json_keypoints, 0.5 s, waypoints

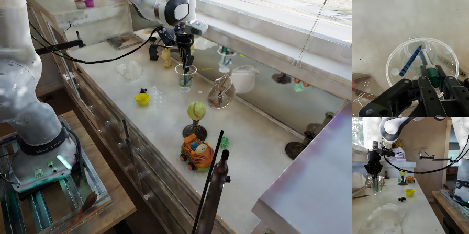R 604 15 108, 5 -2 -100, 34 94 0, 17. Camera 57 -613 587, 45 57 -69, 79 -62 0
{"arm": {"points": [598.0, 17.4, 227.5, 598.0, -2.7, 107.7, 610.7, 32.5, 107.6]}}

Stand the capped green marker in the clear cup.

{"arm": {"points": [595.2, 14.6, 222.0, 594.8, -12.8, 102.4, 612.3, 35.5, 102.3]}}
